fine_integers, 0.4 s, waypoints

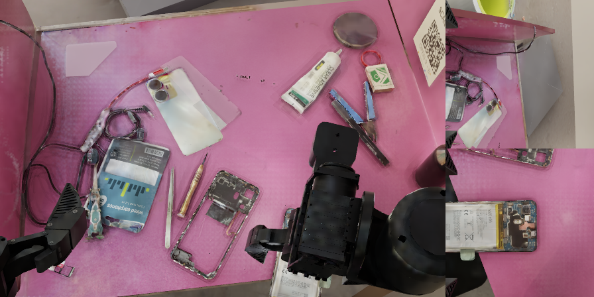R 286 -90 58, 1 0 -100, -37 -93 0, 108. L 377 232 259, 80 -13 -58, -17 -99 -1, 108. Camera 154 41 773, 42 -5 -91, -13 -99 0
28640,-8998,5767,30824,-5962,181,10780,37668,23181,25913,27268,-2363,14028,10780

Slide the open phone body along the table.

29649,-9394,4306,30855,-5867,118,9981,37668,23181,25913,27268,-2363,14028,10780
